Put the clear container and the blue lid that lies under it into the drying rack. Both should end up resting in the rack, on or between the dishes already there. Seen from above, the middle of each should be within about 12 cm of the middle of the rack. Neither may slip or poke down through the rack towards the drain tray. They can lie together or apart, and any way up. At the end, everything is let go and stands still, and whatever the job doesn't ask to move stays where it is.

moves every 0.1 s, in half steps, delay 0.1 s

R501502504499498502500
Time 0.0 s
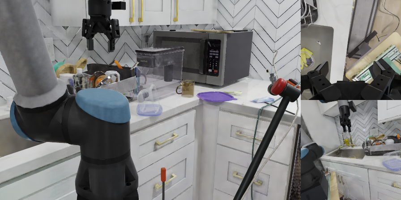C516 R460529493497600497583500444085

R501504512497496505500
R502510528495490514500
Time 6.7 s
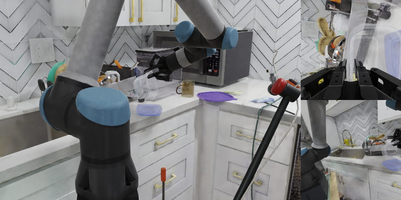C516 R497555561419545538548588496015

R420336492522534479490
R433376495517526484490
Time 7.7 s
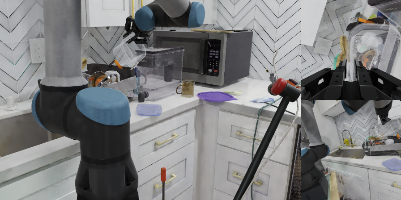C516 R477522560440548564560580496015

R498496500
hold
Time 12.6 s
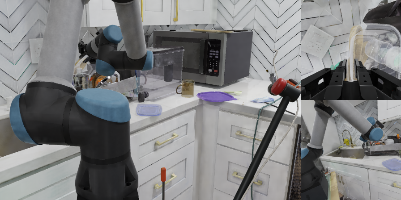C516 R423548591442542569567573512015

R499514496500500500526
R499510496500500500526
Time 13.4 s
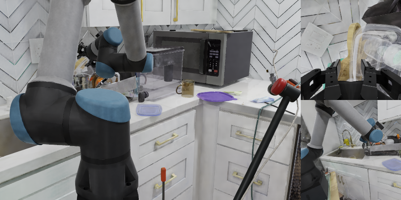C516 R423550590441542569567573513040

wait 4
R520478479
R539458456
R567438437494500491492
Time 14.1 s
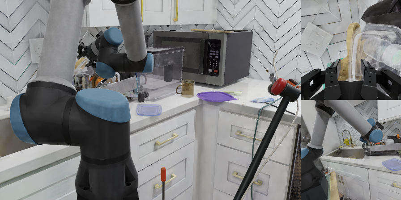C516 R424549589441543568567573512040

R589422426486496483492
R607414424478494474483
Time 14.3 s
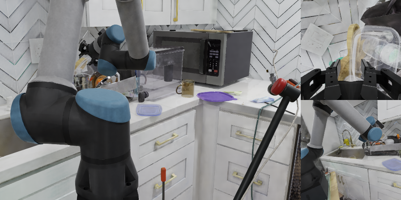C516 R428545585442545568568572511040

R620408423469492466483
R625406421467490463480
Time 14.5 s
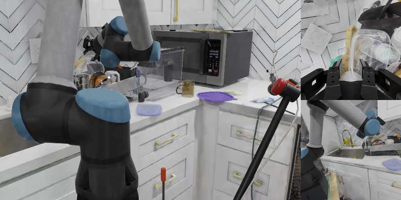C516 R435540581444552565572569508032

R629404421464490459481
R600424438472492469488
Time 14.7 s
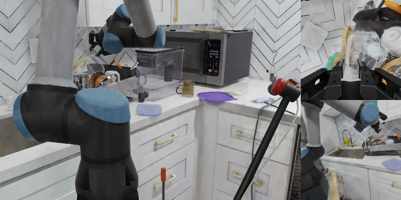C516 R443536577447561559577563505023

R568444455480494478490
R539462472491496488500
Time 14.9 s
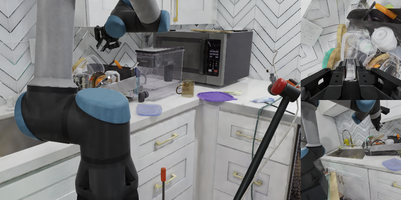C516 R449531573450568554581558502013

R519476485496498493500
R509484494
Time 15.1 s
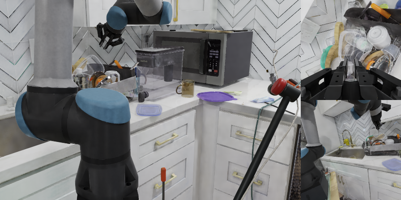C516 R451530572451570552582557502013

R503488497
R502490500
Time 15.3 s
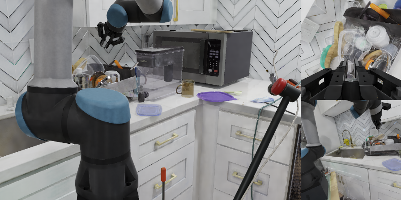C516 R451529571452570552583556502013

R500492500
R500496500
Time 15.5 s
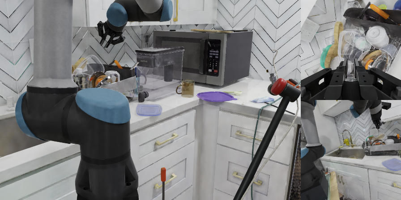C516 R452529571452570552583556502013

hold
hold
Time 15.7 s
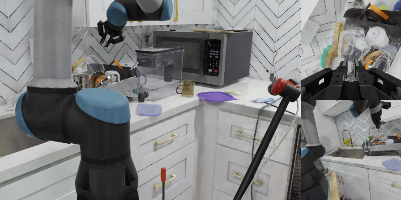C516 R452528571452570552583555502013

hold
hold
hold
